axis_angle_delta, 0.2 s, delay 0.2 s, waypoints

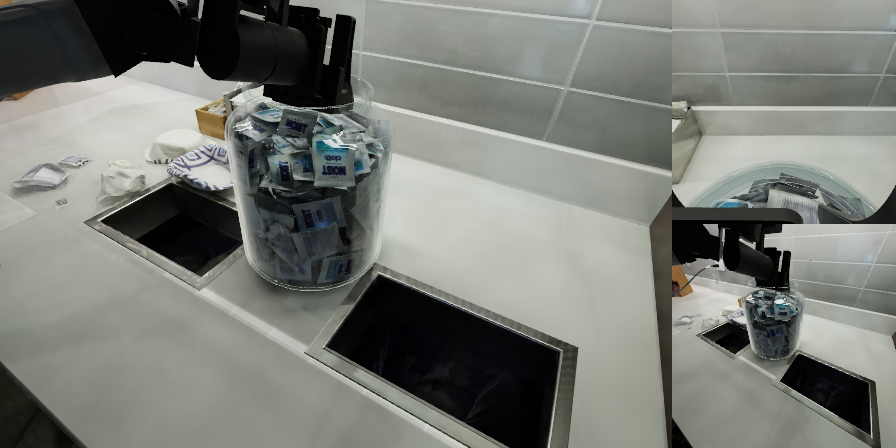R 564 -276 228, 96 4 -29, 4 -100 1, 60. Camera 169 -568 406, 64 45 -62, 58 -81 2

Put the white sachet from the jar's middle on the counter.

position: -0.2 -0.1 -1.6; rotation: 0.48 0.85 -0.20 2.7; gripper: 6.2
